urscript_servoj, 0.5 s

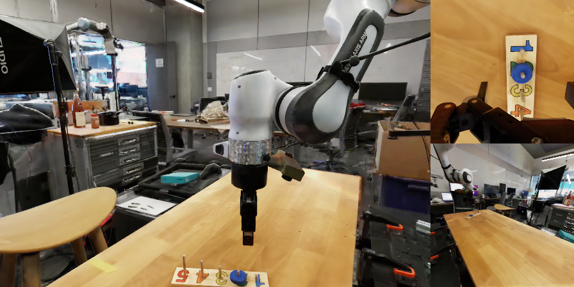R joints 14 20 22 -127 -12 145 20, 447 323 121, -1 0 -100, -41 91 0, 88. Camera 238 803 435, 51 -84 -21, -85 -52 0
servoj([0.2360, 0.3490, 0.3807, -2.2093, -0.2178, 2.5337, 0.3563])
rq_move(0)

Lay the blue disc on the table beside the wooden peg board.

servoj([0.2849, 0.4824, 0.3390, -2.1147, -0.2958, 2.5650, 0.3830])
